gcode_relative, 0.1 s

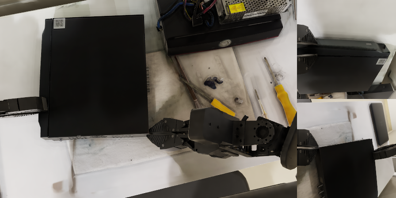R 243 -13 38, 23 69 -69, 94 -33 -3, 3. L 350 208 52, 9 -68 -73, -9 -74 67, 21. Camera 149 23 783, 22 -5 -97, -22 -98 0

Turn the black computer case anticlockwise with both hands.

T1 G91 G1 X1.5 Y-0.6 Z0.0 A-0.3 B0.0 C0.8 S0.0
T2 G91 G1 X-1.7 Y0.7 Z0.1 A0.0 B-0.1 C0.7 S14.7
